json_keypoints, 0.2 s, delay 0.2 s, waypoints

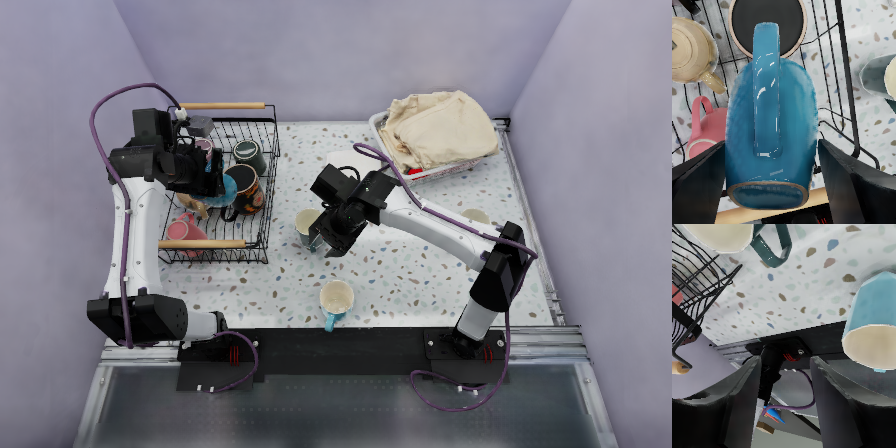R 186 45 191, 16 32 -94, -56 -75 -35, 43. L 301 303 270, 56 -15 -81, -21 -98 4, 70. Camera -183 2 957, 49 1 -87, -1 -100 -1
{"right": {"points": [166.5, 7.5, 303.5, 203.5, 68.8, 202.3, 168.4, 21.8, 180.4]}, "left": {"points": [233.6, 321.6, 367.3, 291.8, 259.0, 271.9, 310.3, 347.1, 267.9]}}

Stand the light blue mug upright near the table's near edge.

{"right": {"points": [144.3, 22.5, 285.6, 171.1, 59.6, 170.4, 132.3, 11.4, 162.7]}, "left": {"points": [242.4, 310.0, 359.5, 284.6, 276.0, 249.6, 293.1, 324.8, 248.9]}}
